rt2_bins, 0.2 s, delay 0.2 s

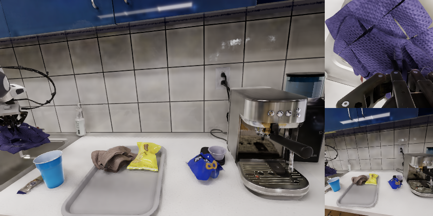R 531 509 178, 28 28 -92, -63 78 4, 9. Camera -3 -337 414, 94 22 -25, 21 -97 -7

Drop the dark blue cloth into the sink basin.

0 135 151 99 128 125 131 254
